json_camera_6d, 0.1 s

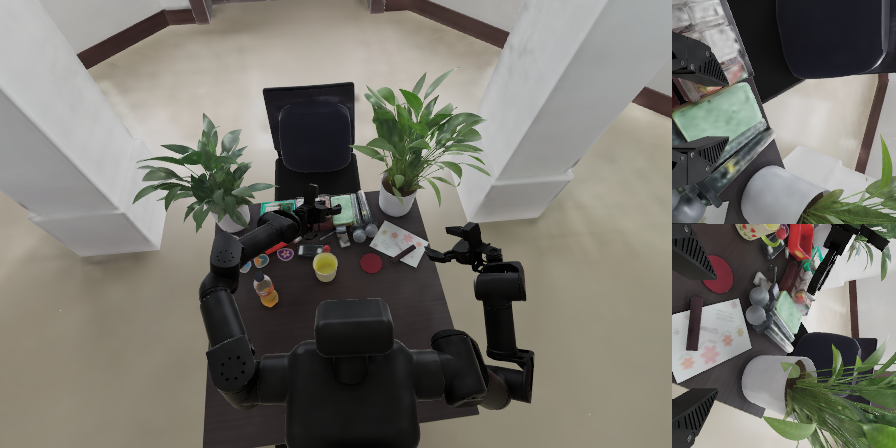R 343 51 1256, -54 -23 81, 75 -57 34, 108. L -20 -75 1431, 37 -23 90, 92 24 -32, 57. Camera 1323, 0 -51 -86
{"right": {"position": [0.343, 0.051, 1.256], "rotation": [-0.387, -0.789, -0.477, 0.748, -0.571, 0.338], "gripper": 0.108}, "left": {"position": [-0.020, -0.075, 1.431], "rotation": [0.146, -0.942, -0.303, 0.916, 0.245, -0.318], "gripper": 0.057}}

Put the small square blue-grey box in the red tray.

{"right": {"position": [0.343, 0.051, 1.256], "rotation": [-0.387, -0.789, -0.477, 0.748, -0.571, 0.337], "gripper": 0.108}, "left": {"position": [-0.004, -0.067, 1.443], "rotation": [0.041, -0.972, -0.230, 0.962, 0.100, -0.252], "gripper": 0.058}}
